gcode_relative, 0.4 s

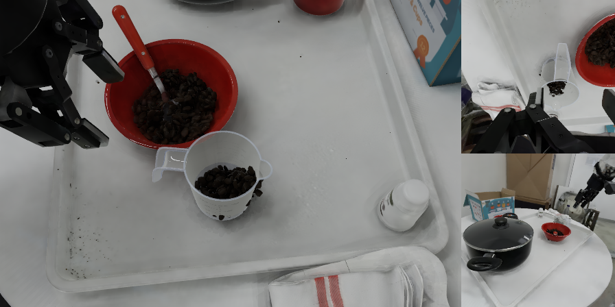R 544 -157 184, 39 -2 -92, 6 100 0, 66. Camera 665 -385 551, -1 45 -89, 100 4 1

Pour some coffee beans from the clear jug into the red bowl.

M2
